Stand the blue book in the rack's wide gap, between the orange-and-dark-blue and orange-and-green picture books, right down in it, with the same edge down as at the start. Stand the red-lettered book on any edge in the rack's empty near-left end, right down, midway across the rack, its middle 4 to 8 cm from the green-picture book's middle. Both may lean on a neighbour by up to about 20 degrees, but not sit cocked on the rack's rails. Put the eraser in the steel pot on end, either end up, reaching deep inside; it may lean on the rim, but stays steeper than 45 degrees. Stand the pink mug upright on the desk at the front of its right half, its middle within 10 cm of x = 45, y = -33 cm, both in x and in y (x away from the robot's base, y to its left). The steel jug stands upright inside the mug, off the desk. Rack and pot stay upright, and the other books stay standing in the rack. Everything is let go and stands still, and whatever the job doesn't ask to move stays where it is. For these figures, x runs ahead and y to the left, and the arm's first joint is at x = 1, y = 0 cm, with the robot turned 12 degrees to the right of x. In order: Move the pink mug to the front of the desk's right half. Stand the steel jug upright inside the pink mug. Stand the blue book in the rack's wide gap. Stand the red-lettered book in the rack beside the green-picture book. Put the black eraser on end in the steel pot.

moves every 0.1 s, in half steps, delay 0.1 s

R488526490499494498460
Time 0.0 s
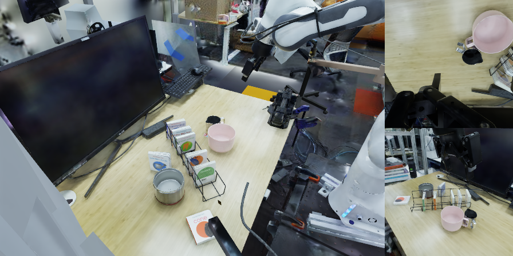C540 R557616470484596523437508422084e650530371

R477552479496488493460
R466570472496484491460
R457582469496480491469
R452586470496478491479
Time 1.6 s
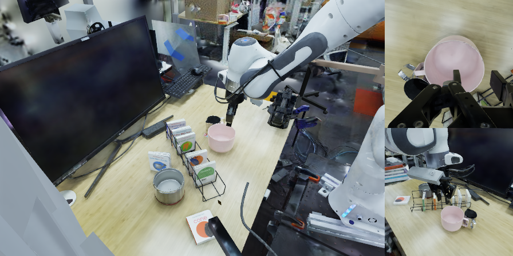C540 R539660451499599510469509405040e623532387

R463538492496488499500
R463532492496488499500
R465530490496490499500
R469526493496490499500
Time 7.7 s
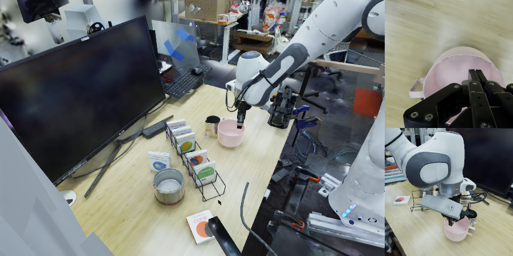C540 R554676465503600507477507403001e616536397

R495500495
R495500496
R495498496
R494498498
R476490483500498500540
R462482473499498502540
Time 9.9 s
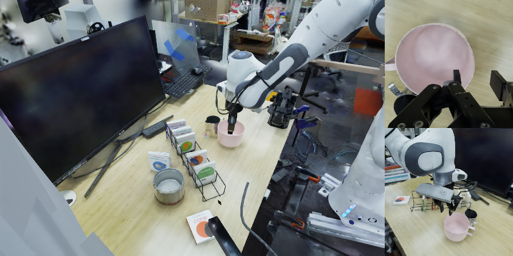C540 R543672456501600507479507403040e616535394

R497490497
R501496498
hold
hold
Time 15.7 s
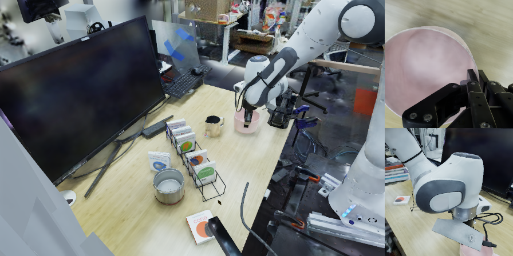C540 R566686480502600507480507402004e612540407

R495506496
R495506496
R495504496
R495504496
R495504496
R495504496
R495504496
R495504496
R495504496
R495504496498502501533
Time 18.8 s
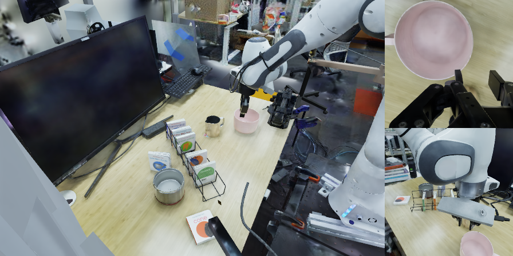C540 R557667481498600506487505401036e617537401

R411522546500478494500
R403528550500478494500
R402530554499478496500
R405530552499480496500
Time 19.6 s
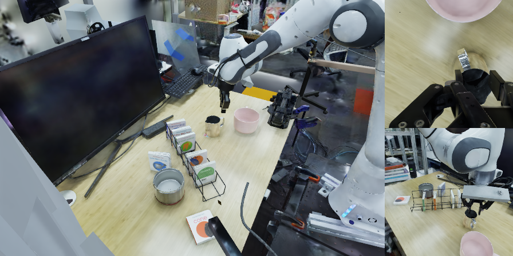C540 R536668490498600505506505400036e607544409

R453528528
R458528524501496498500
R465526521
R467524520
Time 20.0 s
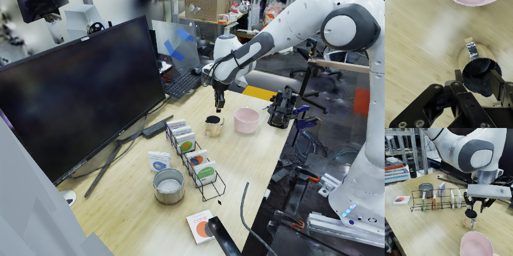C540 R531669492498600505507505400036e604547411

R470524519499496496500
R470524519
R470524517
R477522516
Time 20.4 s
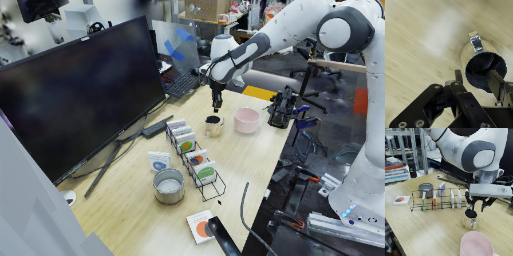C540 R529670493498600505509505401036e602549413

R482522514
R487520511
R489518509
R489518509
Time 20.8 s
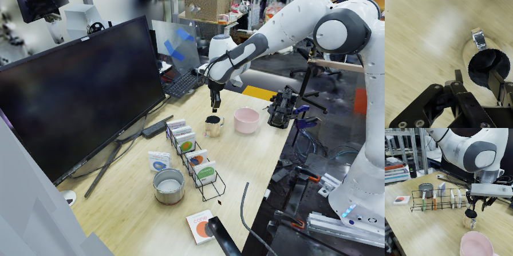C540 R527670493498600504509504401036e601550414

R491516510
R493514509
R500508508
R503502505
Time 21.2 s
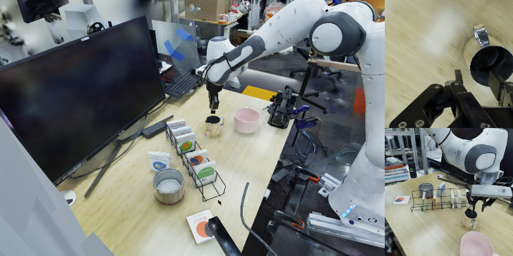C540 R526673494499600504510504401036e599552415

R505496504
R504494501
R504494499
R503496497
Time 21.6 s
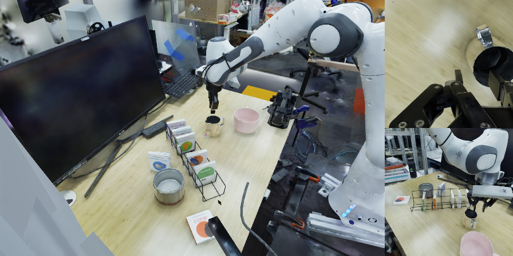C540 R526673495500600504510505401036e599552415

R503496497
R503496497
R503496497
R505496497
R505496497
R505496497
R505498497
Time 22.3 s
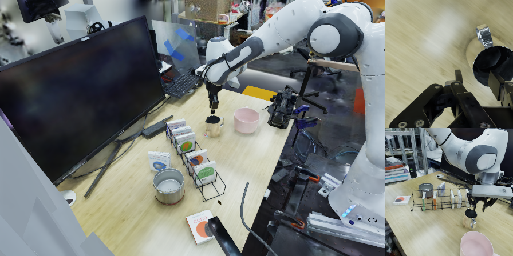C540 R526673495500600504509504401036e599552415

R505498497
R505500497
R503502497
R503502497
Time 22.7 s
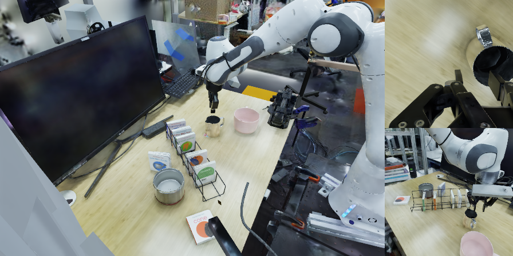C540 R526672495500600505509505401036e599552415

hold
hold
hold
hold
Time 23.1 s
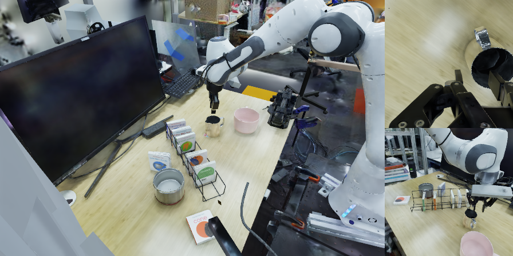C540 R526672494500600504509504401036e599552415

hold
R498528501501504502500
R499554502501510502500
R498572501501508502500
R495582505501506502500
R492574508
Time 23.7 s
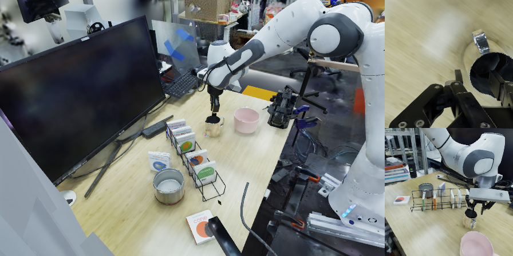C540 R528678493500600505506505400036e598553416

R487562509
R487546511
R485534510
R485524510501500502464
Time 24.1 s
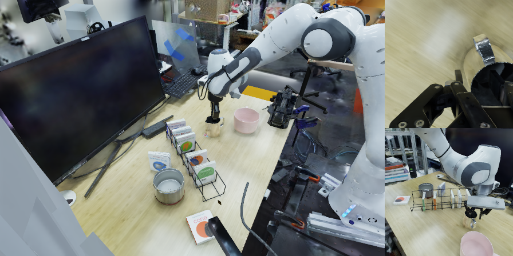C540 R528685493500600505506505400036e596556417

R485518510501500502464
R485514510501500502468
R485514510501500502478
R487514511499502502487
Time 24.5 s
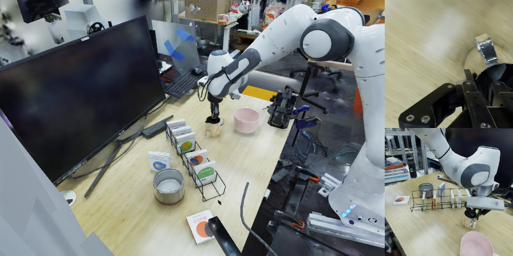C540 R528686493500600505506505400004e596556417

R487514509
R489514509
R490514507
R495514505
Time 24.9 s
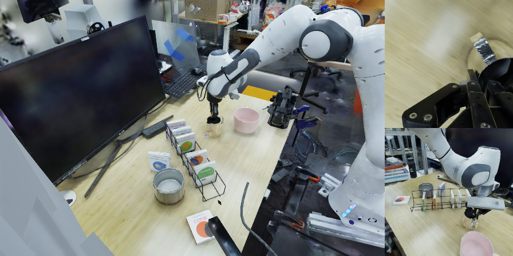C540 R527686494500600506505506400004e596557418

R498514501
R498514499
R498514499
R498514499
R498514499
R501498498
R501484498
R501440498
R501396498
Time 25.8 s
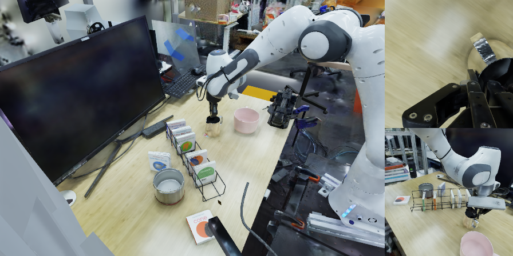C540 R526685495499600506505506400004e596556417

R507356498
R518328495
R524360490
R556382493
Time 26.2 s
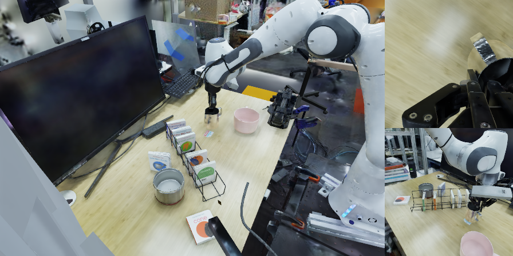C540 R524668497499600506505506400004e599552415

R584406498
R610434501
R624452501
R626464495498494499496
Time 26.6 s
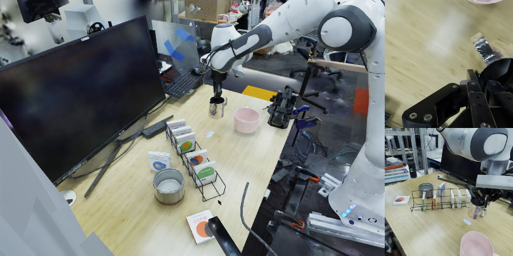C540 R534660500499600506502506400004e605547412

R623472491498492499496
R617476491498492501496
R607478490499494502496
R582478488499494504496
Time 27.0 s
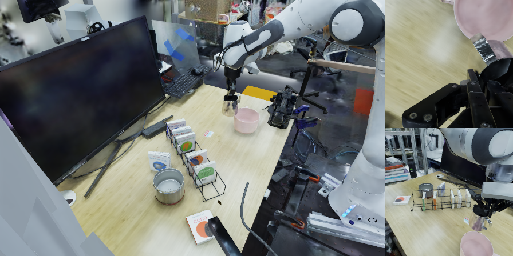C540 R548659502501600505503505400004e610543411

R568482486501494504496
R556484484501494504496
R552486483501494504496
R548486484499494504496
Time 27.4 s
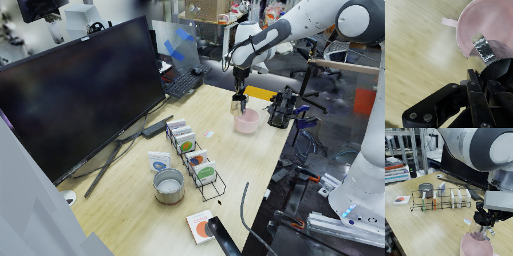C540 R557660503502600505503505400004e614541410

R544484485499494504496
R537484485499494504496
R533482486500494506496
R531482486500496506496
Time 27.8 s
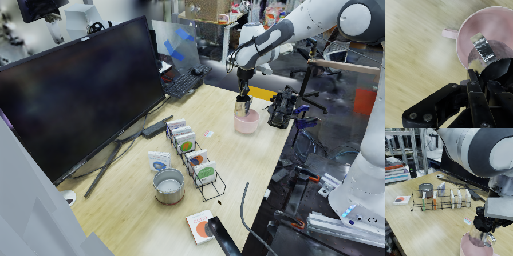C540 R562661504502600505504505400004e615541410

R531482486500496506496
R529480485498496506496
R523478484498496506496
R517478482498496506496
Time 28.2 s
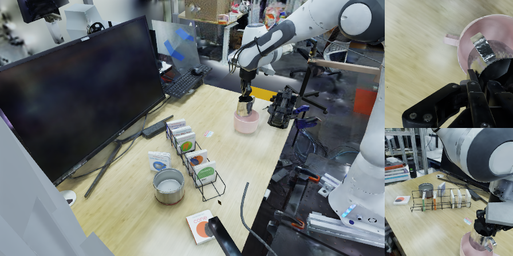C540 R565662504502600505504505400004e616541410

R514476481498494506496
R512476480498494506496
R511476482500496506496
R511478484
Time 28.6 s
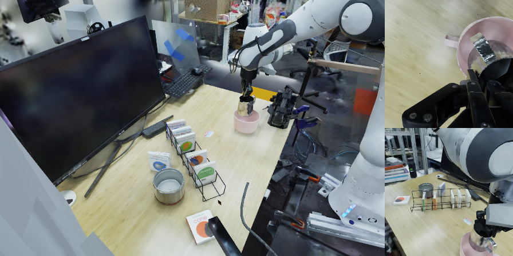C540 R566662504501600505505505400004e617540409

R508482488
R505490491
hold
R498504501
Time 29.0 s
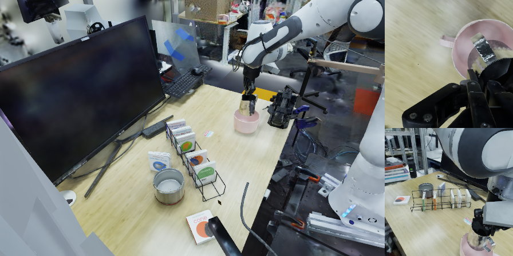C540 R567658502499600505505505400004e619538406

R496506505
R496506505
R496506507
R496506505
R496506505
R496506505
R496504505
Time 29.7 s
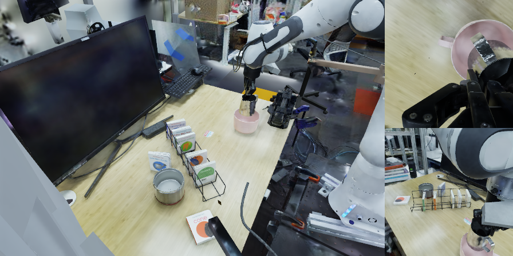C540 R567659502499600505505506400004e619538406

R496502505
R496500505
R496498505
R497498503
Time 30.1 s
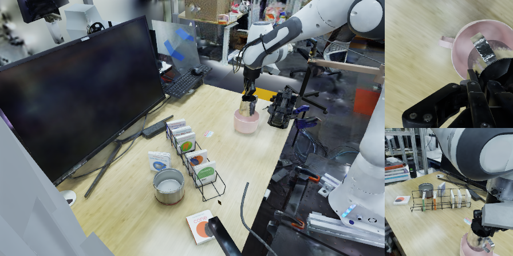C540 R567660502499600506505506400004e619538406

hold
hold
hold
hold
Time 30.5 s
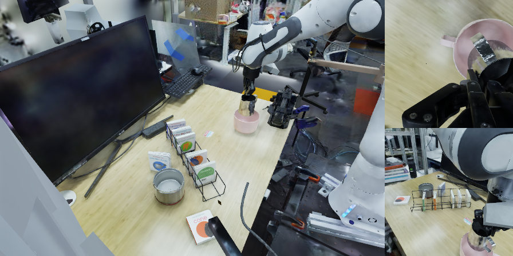C540 R567659502499600506505506400004e618539407

R501528496499500498496
R500558492
R500562492
R500578494
R498578491
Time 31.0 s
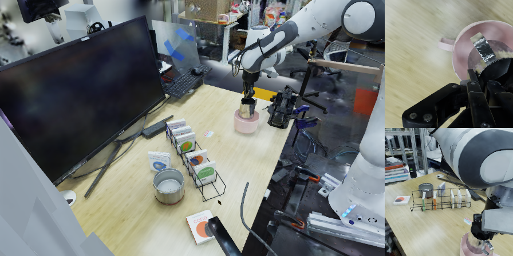C540 R567665502500600505506505400004e616540409

R499572489
R499564489
R499552489
R498542491
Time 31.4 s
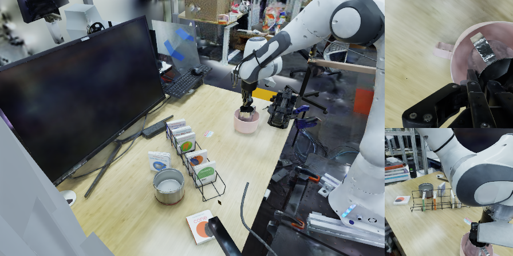C540 R567677502501600505505504400004e613544414

R500532492
R500524492
R500520492
R500518492
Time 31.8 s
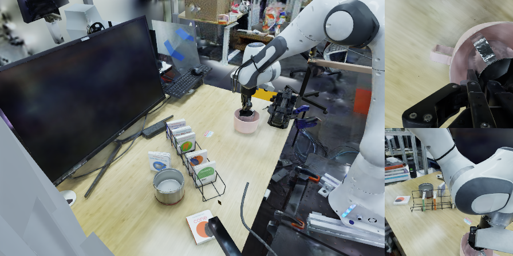C540 R567682502501600505505505400004e611546416

R500518492
R500516492
R500514492
R500514492
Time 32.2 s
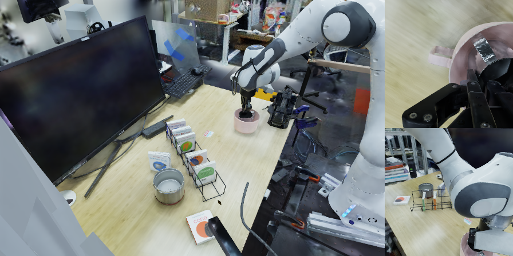C540 R567684502501600505505505400004e610547417

R500508492
R500506492
R500502492
R500502492
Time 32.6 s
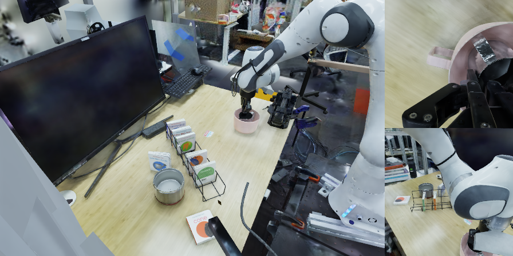C540 R567685502501600505505505400004e610547417

R500502492
R500502492
R500502492
R503502490
R503502490
R503502490
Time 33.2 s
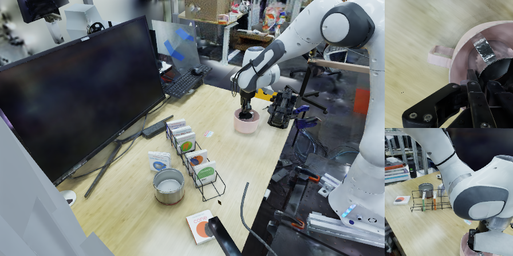C540 R567685502500600506505506400004e610547417

R503502490
R503502490
R502502492
R502502492
